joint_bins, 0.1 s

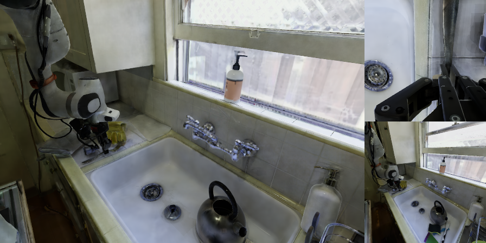R joints 34 27 -1 -138 -6 167 36, 405 274 19, 3 0 -100, -4 100 0, 8. Camera 174 -527 575, 59 67 -46, 76 -65 2

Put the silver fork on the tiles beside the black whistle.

128 128 128 128 128 128 128 0
